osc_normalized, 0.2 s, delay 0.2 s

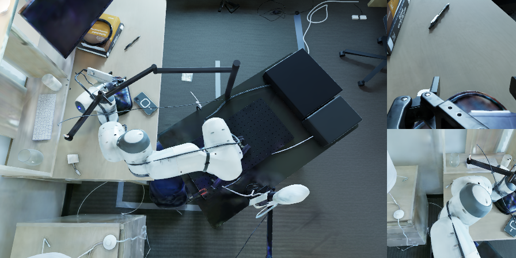R 176 -717 75, -70 -49 -52, -58 82 0, 87. Camera 197 93 1291, -16 -23 -96, -83 56 0

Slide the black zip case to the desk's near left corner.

[0.006, 0.006, -0.038, 0.014, -0.006, -0.001, -0.99]
